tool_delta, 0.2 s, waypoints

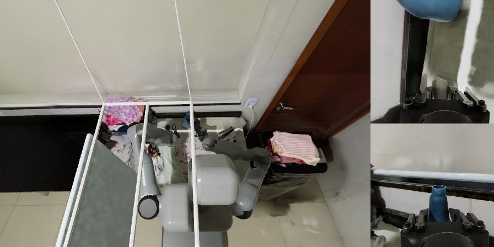R 10 1194 792, -48 13 87, 87 -1 48, 45. L -165 1304 748, -15 65 75, 12 76 -64, 31. Camera 1351, -1 86 52, 100 1 0

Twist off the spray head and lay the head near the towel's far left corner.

R486499501500499501455 L499512510500500499469
